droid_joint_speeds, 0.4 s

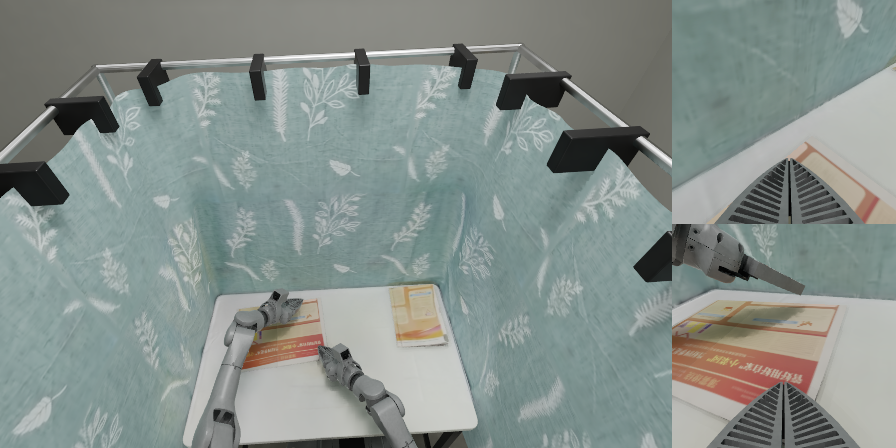R joints -78 1 -24 -118 2 -52 5, 546 97 20, 71 49 -50, 49 -86 -15, 0. L joints 36 33 24 -75 -17 40 -38, 741 172 53, 61 -50 -61, -64 -77 -1, 0. Camera -44 45 1291, 70 -3 -71, -6 -100 -2

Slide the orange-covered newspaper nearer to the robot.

[0.00, 0.00, 0.00, 0.01, 0.00, 0.01, 0.00, 1.00, -0.31, -0.20, 0.24, 0.64, 0.15, -0.39, -0.14, 1.00]
